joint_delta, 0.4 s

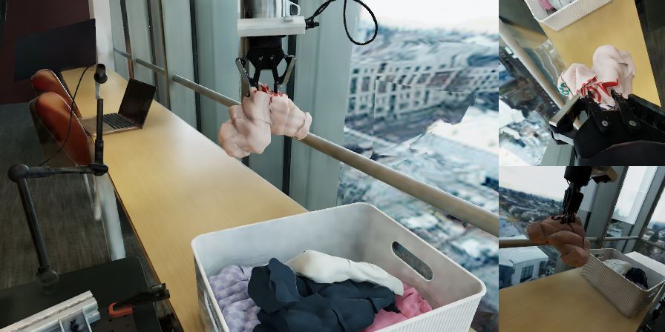R joints 26 39 5 -62 -4 104 -37, 664 365 341, 5 2 -100, -92 38 -4, 39. Camera 295 -420 527, 35 85 -39, 92 -38 0

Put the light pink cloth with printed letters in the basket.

R497487502481501503500461
